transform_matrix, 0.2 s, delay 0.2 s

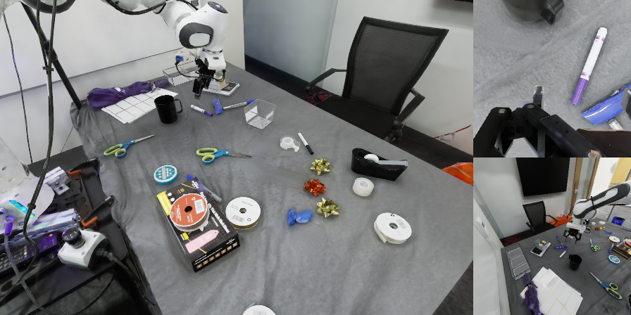R 673 161 121, -15 31 -94, 83 56 5, 81. Camera 256 -730 615, 40 63 -67, 82 -58 -5
matrix: -0.541 0.827 -0.149 0.673 0.769 0.559 0.309 0.161 0.339 0.053 -0.939 0.121; gripper: 0.081

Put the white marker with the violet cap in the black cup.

matrix: -0.347 0.929 -0.130 0.688 0.849 0.370 0.379 0.171 0.400 0.021 -0.916 0.098
